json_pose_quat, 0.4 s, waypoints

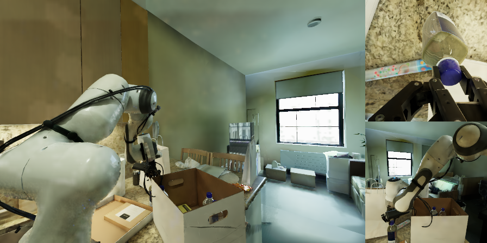R 597 392 172, 27 4 -96, -15 99 0, 31. Camera -80 -375 574, 80 60 0, 60 -80 -2
{"arm": {"position": [0.597, 0.392, 0.172], "rotation": [0.136, -0.075, 0.988, 0.011], "gripper": 0.031}}

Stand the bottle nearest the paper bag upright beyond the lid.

{"arm": {"position": [0.599, 0.394, 0.171], "rotation": [0.137, -0.075, 0.988, 0.011], "gripper": 0.030}}
